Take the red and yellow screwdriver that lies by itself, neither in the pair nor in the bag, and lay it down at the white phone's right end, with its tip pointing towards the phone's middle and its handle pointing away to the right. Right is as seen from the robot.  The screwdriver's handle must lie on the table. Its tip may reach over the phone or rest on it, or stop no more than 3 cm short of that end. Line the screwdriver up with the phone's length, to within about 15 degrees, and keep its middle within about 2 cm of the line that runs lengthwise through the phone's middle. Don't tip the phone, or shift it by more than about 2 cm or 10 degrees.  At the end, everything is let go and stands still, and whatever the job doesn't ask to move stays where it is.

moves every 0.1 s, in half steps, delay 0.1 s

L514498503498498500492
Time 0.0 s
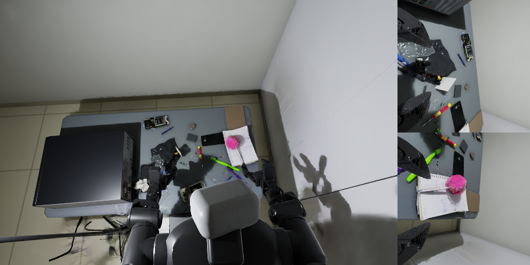C568 R562792331484558580598500520092e589739197 L447789328508556582599502488093e439742192

L527496506494496501492
L554486513492494500485e504522540
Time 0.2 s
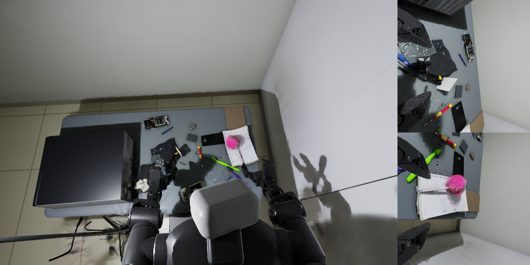C568 R562792331484558580598500520092e589739197 L448790327507558581599503489090e439743193

L570480518490492498489e513530556
L570480518492496498493
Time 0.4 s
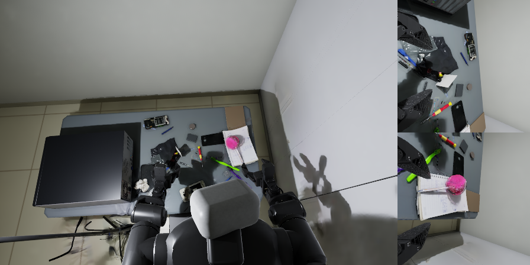C568 R562792331484558580598500520092e589739197 L453789328504562579600503493082e441745197

L571482523492496498489
L573486523488494498491
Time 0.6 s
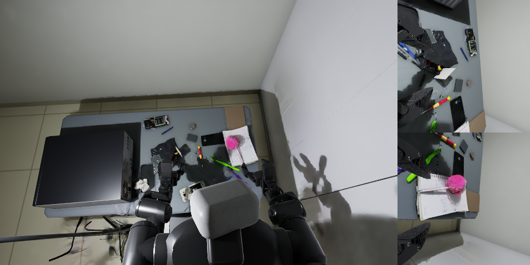C568 R562792331484558580598500520092e589739197 L459788330502565576600503495077e444748202

L576484526488492498493e558526575
L574488529490492498489e541520578
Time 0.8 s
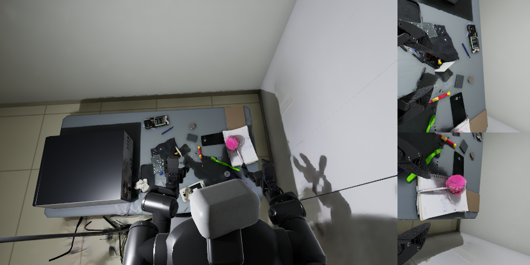C568 R562792331484558580598500520092e589739197 L466788331500568573600502498071e450751209

L573496531490494498491
L569498531488492498493
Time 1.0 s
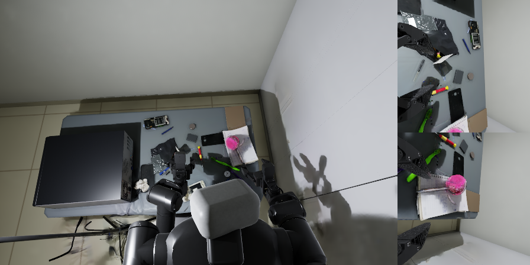C568 R562792331484558580598500520092e589739197 L473787333498571570600502501066e454753217

L562506535488492500489
L559514543488492500491
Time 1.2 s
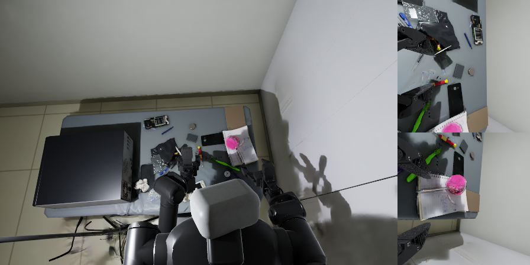C568 R562792331484558580598500520092e589739197 L480787336496575567600501504061e455754225

L559518539488494498493
L550532535488494498489
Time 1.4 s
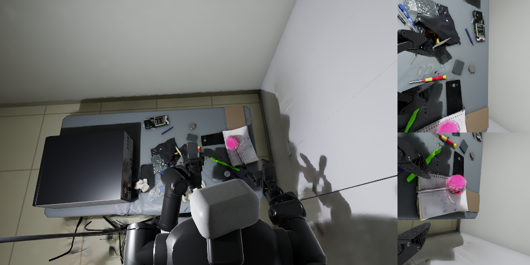C568 R562792331484558580598500520092e589739197 L486789340495578563600501507055e455754233

L541550531486492499491
L535554528486492499493e496492558
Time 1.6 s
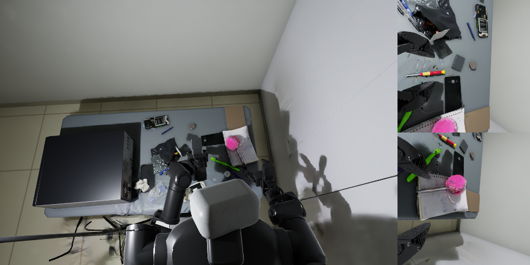C568 R562792331484558580598500520092e589739197 L490793343494580559599500510050e456753239

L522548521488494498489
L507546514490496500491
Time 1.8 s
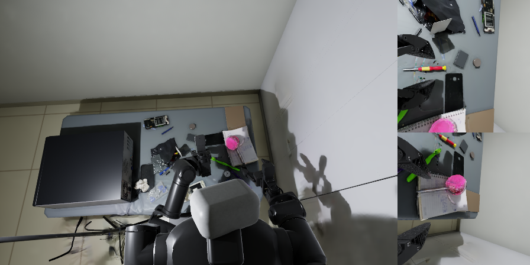C568 R562792331484558580598500520092e589739197 L494798345493583555599500513045e456753244

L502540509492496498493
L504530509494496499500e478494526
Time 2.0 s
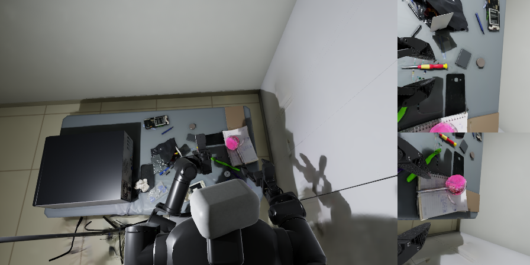C568 R562792331484558580598500520092e589739197 L494803346492585552599500515038e456752247

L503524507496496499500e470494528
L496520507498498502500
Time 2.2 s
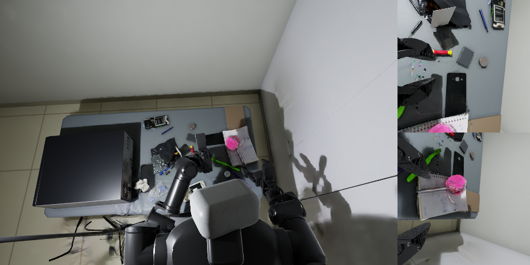C568 R562792331484558580598500520092e589739197 L495806347492586550599499517037e454752249

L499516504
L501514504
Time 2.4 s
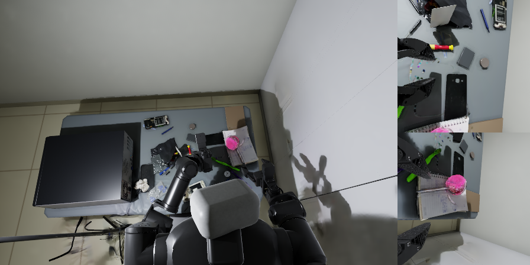C568 R562792331484558580598500520092e589739197 L494808347492587549599500517037e453751250

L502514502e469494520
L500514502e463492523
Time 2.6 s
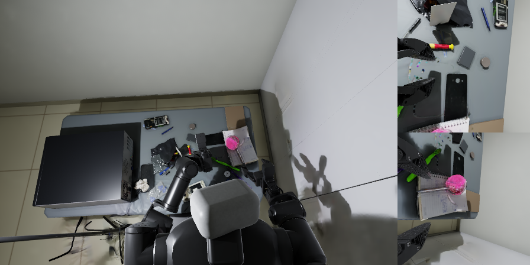C568 R562792331484558580598500520092e589739197 L495809348492587549598499517037e452751251

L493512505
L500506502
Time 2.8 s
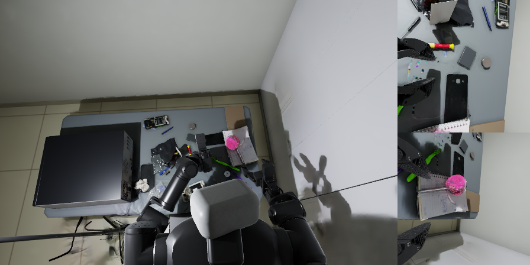C568 R562792331484558580598500520092e589739197 L494811348492587549598500517037e448750253

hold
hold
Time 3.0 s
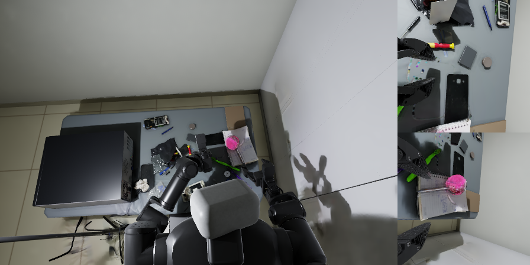C568 R562792331484558580598500520092e589739197 L494811348492587549599500517037e448750253

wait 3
L484500497502498500500
L469500492506496501500
L459504483506494501493
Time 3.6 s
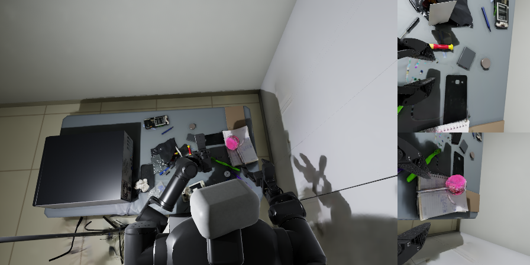C568 R562792331484558580598500520092e589739197 L493811348491586551598500518037e446750252

L461506480506494501493e456500477
L464504485506494501495e457498483
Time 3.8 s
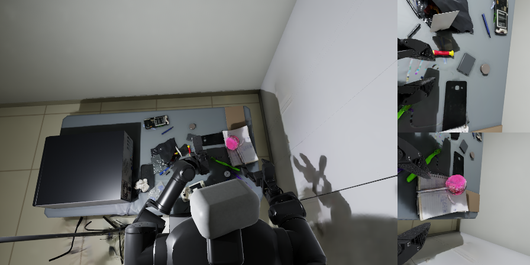C568 R562792331484558580598500520092e589739197 L489811347490584553598499520034e443751249

L470506486
L480504486502498502500
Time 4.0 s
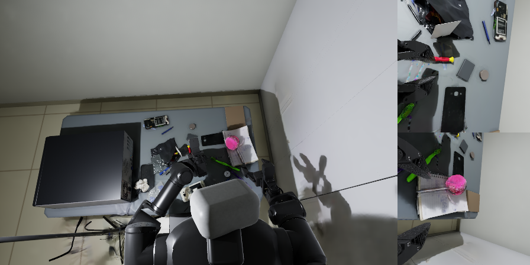C568 R562792331484558580598500520092e589739197 L485811346488583554598500522031e439751248

L484502489
L486504491502498500500
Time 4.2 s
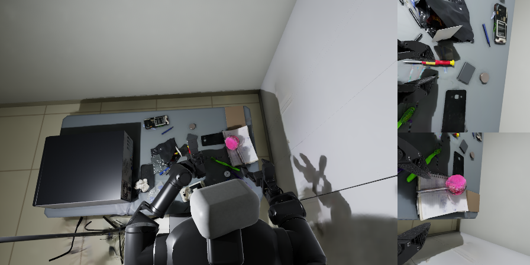C568 R562792331484558580598500520092e589739197 L483811345487583555597500522031e437751247

L485504493
L486504491
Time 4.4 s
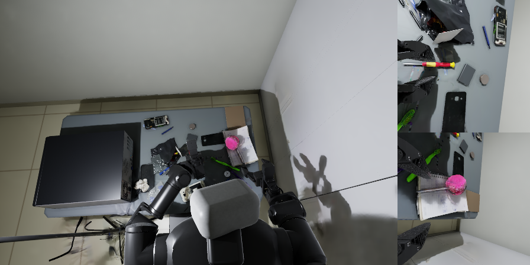C568 R562792331484558580598500520092e589739197 L482811344487582555597500523031e436751246

L485502493e478496496
L489504494500498500500e480496498
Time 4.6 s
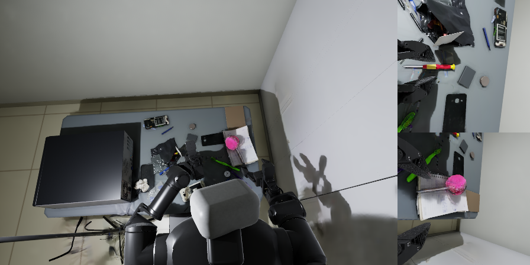C568 R562792331484558580598500520092e589739197 L480812344487582555597500523031e435751245

L495502497
hold
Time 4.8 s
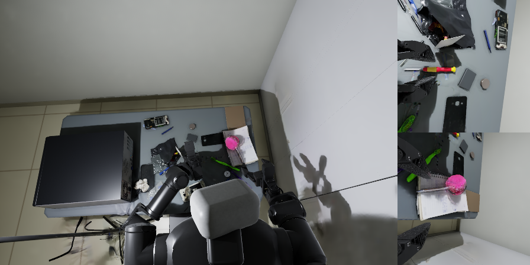C568 R562792331484558580598500520092e589739197 L479812343486582555597500524031e433750245

hold
hold
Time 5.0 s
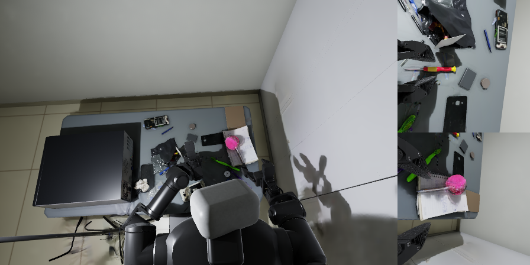C568 R562792331484558580598500520092e589739197 L479812343486582555597500524031e433750245

L499504504
L498508508
L499508506
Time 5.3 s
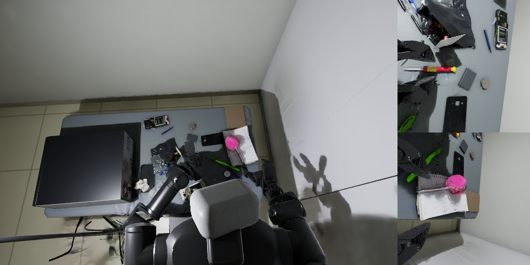C568 R562792331484558580598500520092e589739197 L479813344486582555597500524031e433750245

L502508502
L504512503500498498500
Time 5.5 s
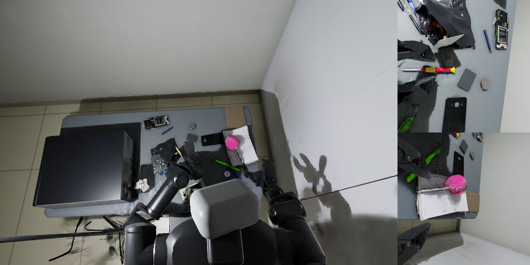C568 R562792331484558580598500520092e589739197 L479813344486582555597501524031e434750246

L502510500
L502512498
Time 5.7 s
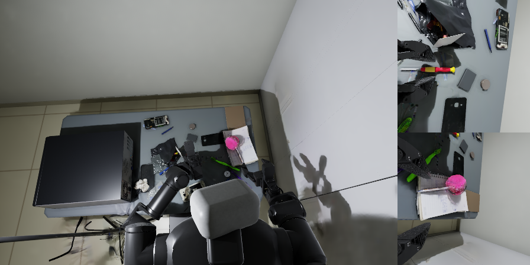C568 R562792331484558580598500520092e589739197 L479814345486582555597500525031e434750246

L502514498
L503514496
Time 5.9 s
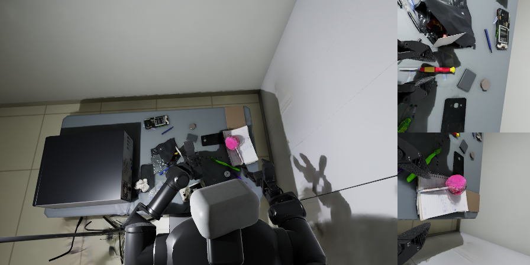C568 R562792331484558580598500520092e589739197 L479815345486582556597500525031e434750246

L503512496500500500495
L503512496500500500495e493498505
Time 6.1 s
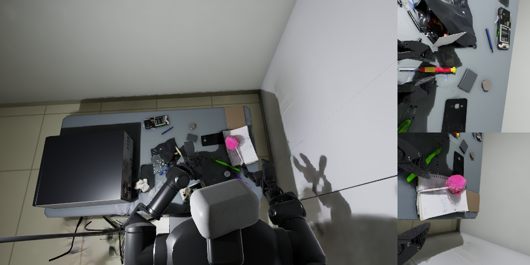C568 R562792331484558580598500520092e589739197 L479816345486582556597500525031e434750246

L503510495500500500470e493496507
L498504500500500502473
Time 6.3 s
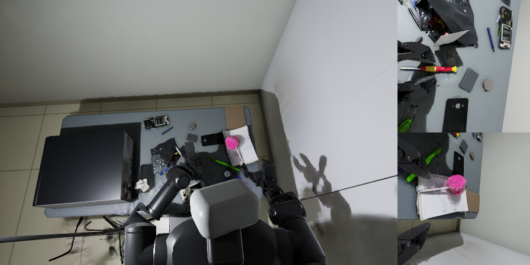C568 R562792331484558580598500520092e589739197 L479817345486582556597499525024e434750246

L498502500500500502482
L500502500500500500489
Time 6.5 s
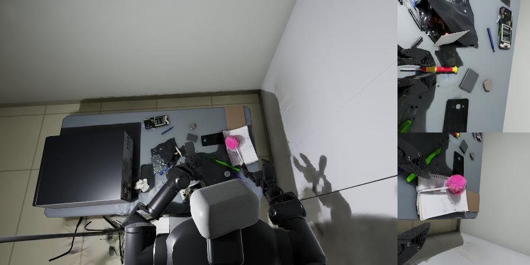C568 R562792331484558580598500520092e589739197 L479817345486582556597500525012e433750246

L502502498500500500489
L500502498500500500489
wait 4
L500486498
L500472498
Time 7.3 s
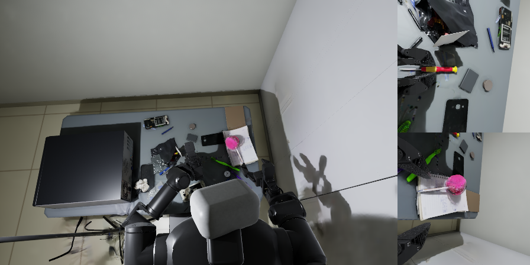C568 R562792331484558580598500520092e589739197 L479817344485582556597500525012e433750246

L502454500500516500490
L504446499500530500490
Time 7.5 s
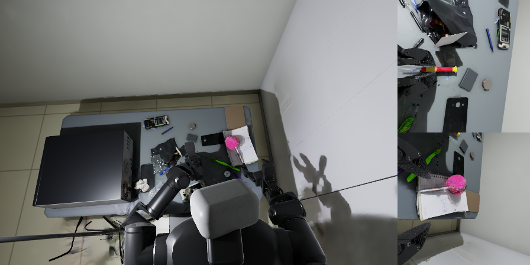C568 R562792331484558580598500520092e589739197 L480814343487582555597500523012e432749247

L507440495502536500490
L515444487502536500490
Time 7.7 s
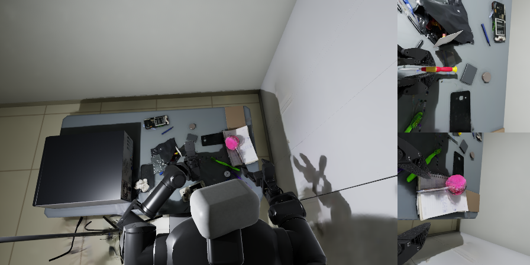C568 R562792331484558580598500520092e589739197 L481809342494583556599500511012e427748248

L524460472500538500490
L532474464500538500490
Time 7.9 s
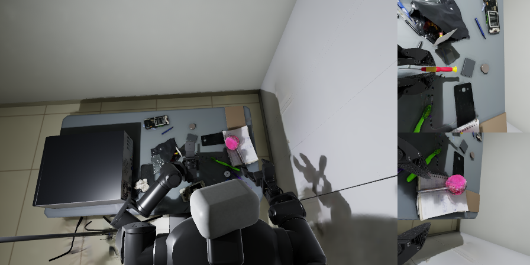C568 R562792331484558580598500520092e589739197 L483805340501583556600500498012e422745248

L535486458500538500490
L538492457500538500490
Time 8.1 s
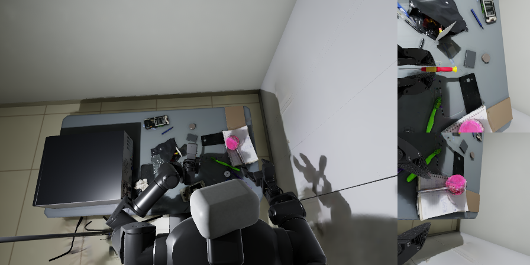C568 R562792331484558580598500520092e589739197 L487803336509583555599500484012e419744249

L536496456500538502490
L536496456502540502490
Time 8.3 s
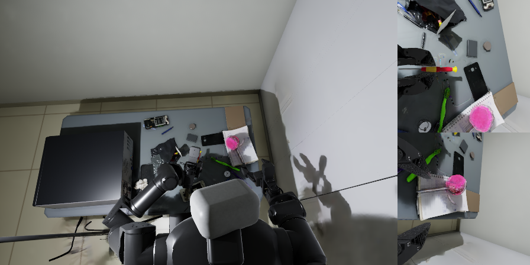C568 R562792331484558580598500520092e589739197 L491803331517584552596499471012e416742249

L536496456502540502490
L536496456500538502490e488490508
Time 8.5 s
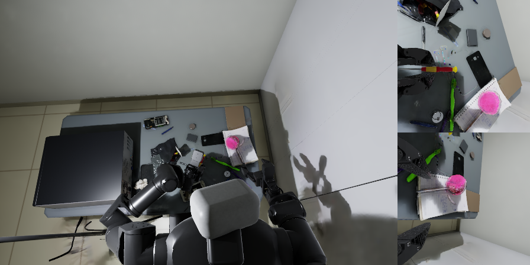C568 R562792331484558580598500520092e589739197 L495803326524584550590500457012e414740250

L538496457500538500490e494492511
L538494457500538500490
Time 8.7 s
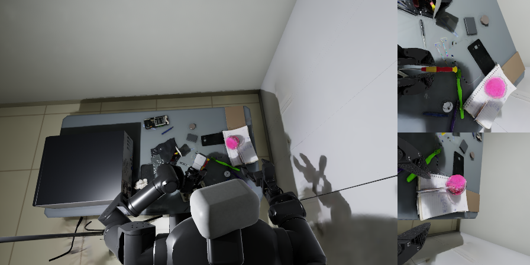C568 R562792331484558580598500520092e589739197 L498803321530584545584500445012e412739251

L536496456500538502490
L536496456502538502490
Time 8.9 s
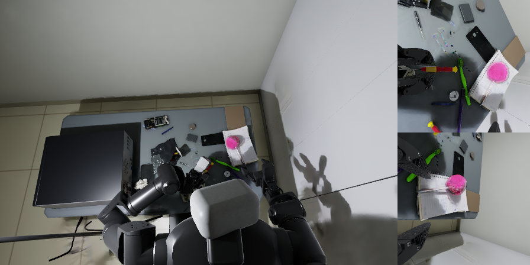C568 R562792331484558580598500520092e589739197 L502803316536584540575499434012e412738253

L536504456502538502490
L534512456500540502490
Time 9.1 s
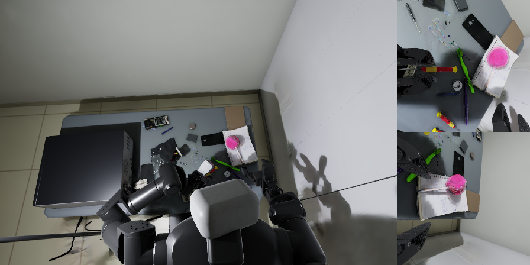C568 R562792331484558580598500520092e589739197 L506803311541584535566500425012e411737255

L527524467500538502490
L517532477502532502490
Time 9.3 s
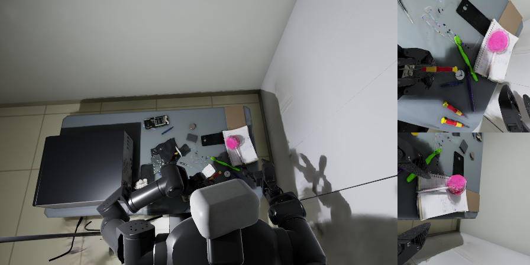C568 R562792331484558580598500520092e589739197 L510805307545584529554499416012e411735258

L507528485500522502490
L502526490500514502490
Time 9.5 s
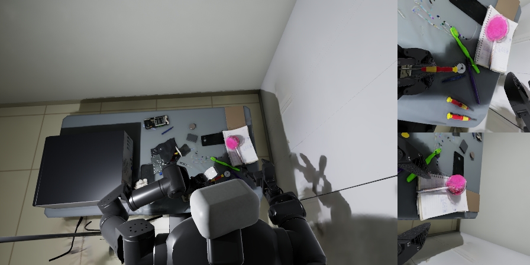C568 R562792331484558580598500520092e589739197 L512808305548584524545500411012e410733261

L500522502502508502490
L498522500
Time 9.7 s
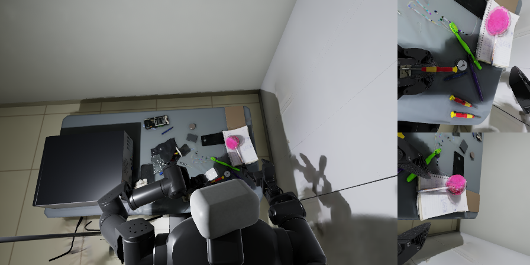C568 R562792331484558580598500520092e589739197 L512811304548585522542500409012e410733262

L500516502500504500490
L502514500500506500490
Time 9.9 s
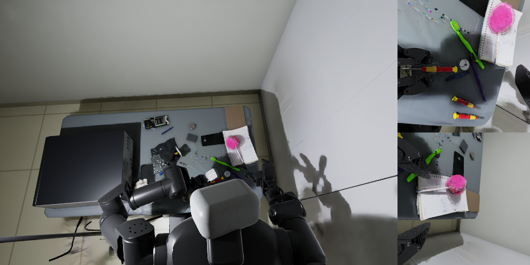C568 R562792331484558580598500520092e589739197 L512813304548585521540500409012e410733262

L500512502
L499512504
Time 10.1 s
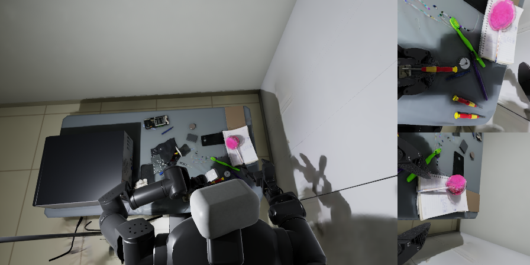C568 R562792331484558580598500520092e589739197 L512814303549585520539500408012e410733262

L502512502
L502508502
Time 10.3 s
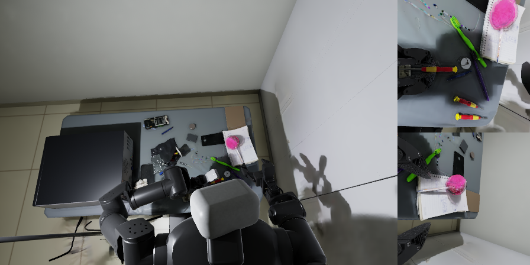C568 R562792331484558580598500520092e589739197 L512816304548585520539500408012e411733262

hold
hold
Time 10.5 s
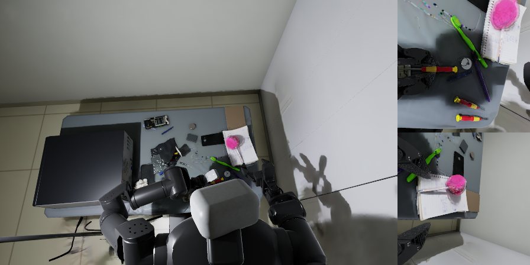C568 R562792331484558580598500520092e589739197 L512816304548585520539500408012e411733262

hold
L502498502500500500516
L502498502500500500516
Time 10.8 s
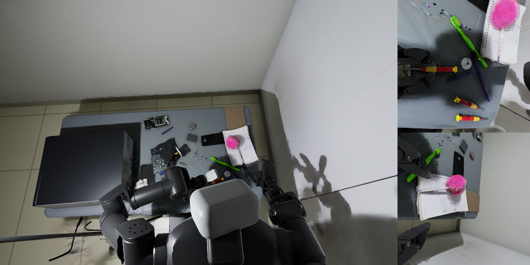C568 R562792331484558580598500520092e589739197 L512816304548585520538500408012e411733262

L500500502500500500514
L498500502500500500506
